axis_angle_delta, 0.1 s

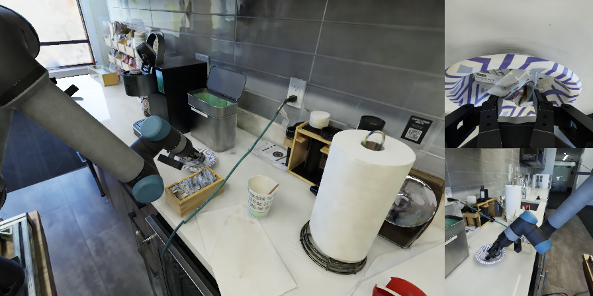R 664 50 33, 64 19 -74, -29 96 0, 40. Camera 234 -574 552, 57 63 -53, 75 -66 2

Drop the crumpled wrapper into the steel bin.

position: 0.0 0.0 0.4; rotation: -0.23 0.97 -0.11 0.3; gripper: 0.1
